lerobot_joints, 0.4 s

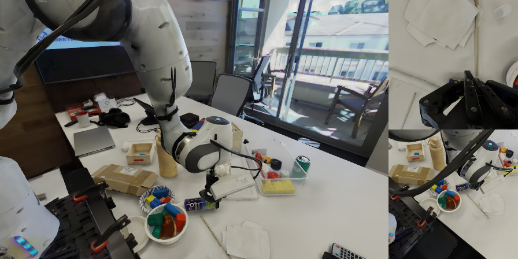R joints -30 42 7 -123 -20 166 -78, 507 -191 91, 2 -1 -100, -95 32 -2, 0. Camera 134 -514 655, 58 68 -46, 75 -66 -2
{"j1.pos": -30.3, "j2.pos": 41.7, "j3.pos": 6.7, "j4.pos": -123.3, "j5.pos": -19.8, "j6.pos": 165.6, "j7.pos": -78.4, "grip.pos": 0}

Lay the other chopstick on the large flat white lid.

{"j1.pos": -35.0, "j2.pos": 43.0, "j3.pos": 6.7, "j4.pos": -125.2, "j5.pos": -21.7, "j6.pos": 167.8, "j7.pos": -86.1, "grip.pos": 24}
